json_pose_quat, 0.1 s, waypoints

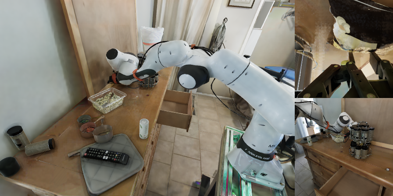R 849 -232 50, 23 -66 -71, 94 34 0, 31. Camera 238 597 515, 38 -76 -54, -88 -48 5
{"arm": {"position": [0.849, -0.232, 0.050], "rotation": [0.309, 0.532, 0.757, -0.220], "gripper": 0.031}}

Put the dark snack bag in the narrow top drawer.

{"arm": {"position": [0.843, -0.224, 0.039], "rotation": [0.288, 0.544, 0.760, -0.210], "gripper": 0.032}}
